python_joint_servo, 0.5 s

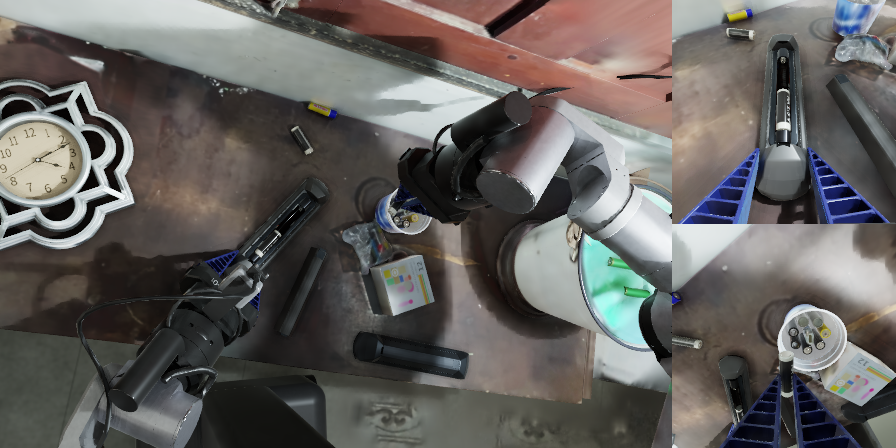R joints -77 -54 72 -87 -86 78 4, 398 -178 116, 0 0 -100, -69 -73 0, 13. L joints 13 23 -26 -113 34 33 120, 306 48 15, 59 -58 -56, -70 -72 0, 50. Camera 297 200 866, 8 -34 -94, -3 -94 33
right.servo_j([-1.337, -0.949, 1.249, -1.515, -1.510, 1.353, 0.063])
right.gripper.move(0.013)
left.servo_j([0.224, 0.402, -0.452, -1.978, 0.598, 0.568, 2.097])
left.gripper.move(0.050)

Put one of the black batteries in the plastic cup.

right.servo_j([-1.287, -0.978, 1.257, -1.490, -1.499, 1.310, 0.016])
right.gripper.move(0.000)
left.servo_j([0.224, 0.402, -0.451, -1.976, 0.595, 0.572, 2.096])
left.gripper.move(0.009)
